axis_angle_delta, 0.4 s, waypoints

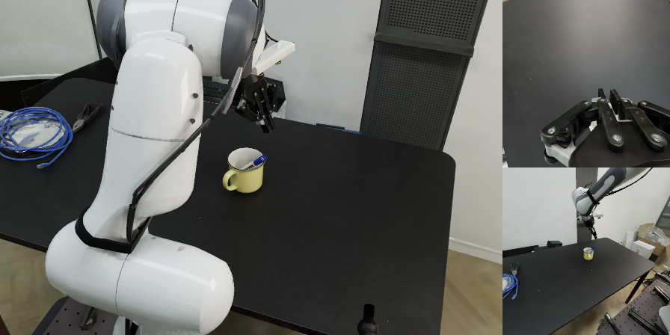R 611 0 203, -14 -45 -88, -93 37 -3, 14. Camera -364 -272 922, 73 24 -64, 31 -95 0

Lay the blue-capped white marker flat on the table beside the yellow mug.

position: 0.2 4.0 -3.3; rotation: -0.10 0.72 0.69 2.3; gripper: 7.4
